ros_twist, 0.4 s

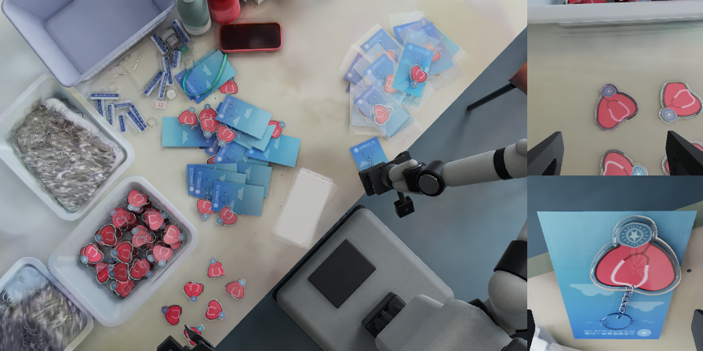R 294 -245 43, 24 -10 -97, 36 93 0, 89. L 364 401 138, 68 -2 -73, -3 -100 0, 60. Camera 424 63 1536, 5 -6 -100, -71 -70 0

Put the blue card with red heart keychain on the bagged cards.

right_twist: {linear: {x: 0.003, y: -0.001, z: -0.003}, angular: {x: 0.00, y: 0.00, z: 0.00}}
right_gripper: {position: 0.090}
left_twist: {linear: {x: 0.000, y: 0.000, z: 0.000}, angular: {x: 0.00, y: 0.00, z: 0.00}}
left_gripper: {position: 0.061}
